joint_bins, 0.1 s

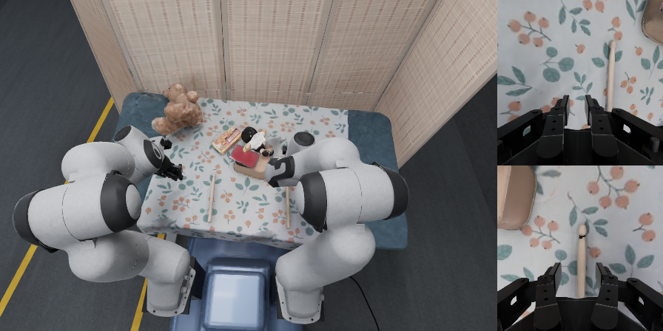R joints 18 -1 -12 -158 1 158 -41, 390 -207 92, 1 2 -100, 1 -100 -1, 42. L joints -13 -11 25 -160 -25 143 -13, 361 267 136, 0 -34 -94, 0 -94 34, 20. Camera -153 -41 1196, 48 1 -88, 4 -100 1

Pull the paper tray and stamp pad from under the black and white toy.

128 128 128 128 128 128 128 126 128 128 128 128 128 128 128 61
